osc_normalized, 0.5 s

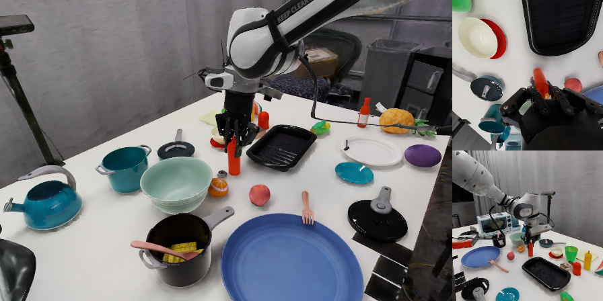R 726 93 77, 1 17 -98, -100 7 1, 33. Camera 311 588 487, 56 -63 -53, -76 -65 -3

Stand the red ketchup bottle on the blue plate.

[-0.275, 0.189, 0.330, 0.008, -0.030, -0.085, 1.00]
